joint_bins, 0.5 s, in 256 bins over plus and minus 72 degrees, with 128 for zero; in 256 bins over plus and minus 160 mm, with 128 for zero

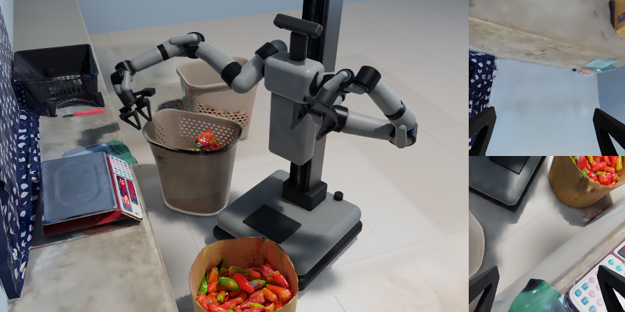R joints 30 112 29 -83 59 -54 -99, 405 -419 642, -11 57 -81, 89 42 17, 89. L joints 34 71 113 -142 25 -69 -90, 321 244 835, 77 -1 -64, 3 100 1, 89. Torso joints 280. Base. Camera 1388 907 1594, -62 -55 -56, -66 75 0

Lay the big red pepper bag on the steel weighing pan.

98 143 71 112 121 159 145 253 128 128 128 128 128 128 128 252 128 128 128 128
